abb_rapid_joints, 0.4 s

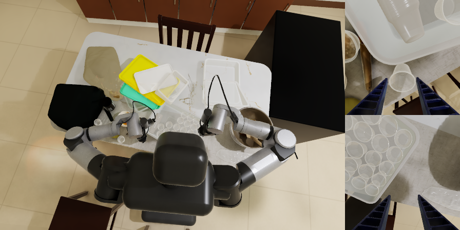R joints -68 -72 58 -133 -87 89 -23, 249 -199 154, 0 0 -100, 18 -98 0, 48. L joints -37 62 -51 -132 57 92 64, 228 207 44, 1 0 -100, -72 -70 -1, 51. Camera 28 -2 1201, 30 1 -95, 8 -100 1
T_ROB_R: MoveAbsJ [-68.3,-72.4,58.1,-132.9,-86.9,89.0,-23.3], vmax, fine, tool0;
T_ROB_R: g_MoveTo 48.1;
T_ROB_L: MoveAbsJ [-36.7,62.2,-50.5,-131.8,57.4,91.7,63.8], vmax, fine, tool0;
T_ROB_L: g_MoveTo 51.1;

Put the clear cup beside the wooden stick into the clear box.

T_ROB_R: g_MoveTo 48.3;
T_ROB_L: MoveAbsJ [-36.4,62.1,-50.8,-131.4,57.1,91.1,64.1], vmax, fine, tool0;
T_ROB_L: g_MoveTo 42.3;
